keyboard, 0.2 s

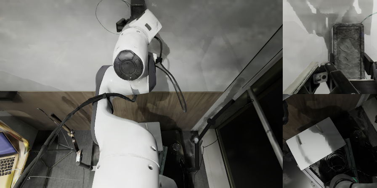R -15 348 570, 4 26 96, -100 -1 5, 51. Camera 1054, 0 84 54, 100 0 0

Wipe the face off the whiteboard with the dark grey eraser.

> a11 f1 w3 x40
